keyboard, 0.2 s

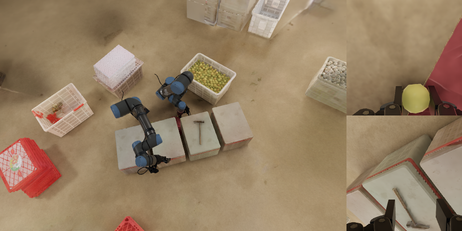R -165 1665 448, 54 80 27, -81 41 41, 43. L -86 2146 1069, -16 98 9, 21 12 -97, 27. Camera 2165, -6 89 45, 100 7 0

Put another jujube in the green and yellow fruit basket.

R> x1 L> r5 x27
